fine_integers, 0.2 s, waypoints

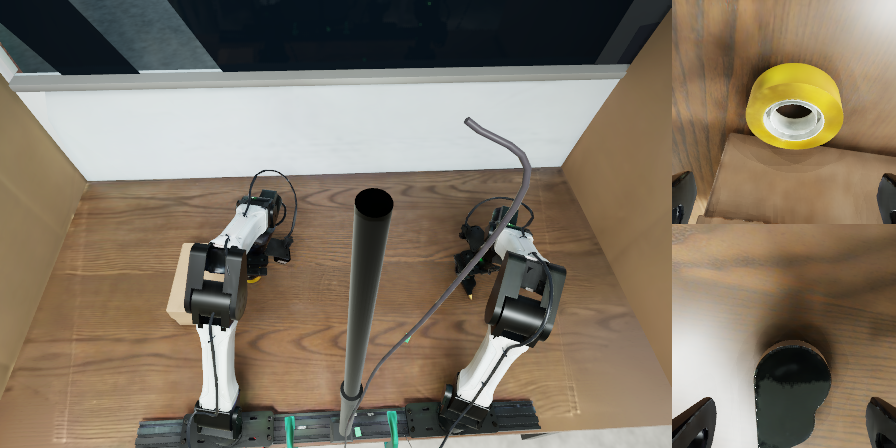R 365 -378 51, 21 5 -98, 20 -98 0, 75. L 402 228 66, 0 33 -94, -99 -11 -4, 85. Camera -119 28 1008, 56 -4 -83, -5 -100 1
36503,-37806,5118,-30805,-3135,-3392,7469,40155,22783,6604,-21456,18998,3234,8453

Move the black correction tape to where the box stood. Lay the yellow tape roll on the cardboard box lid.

35788,-38058,5178,-31128,-2800,-3351,7370,39970,23024,5476,-20979,18937,3824,8330
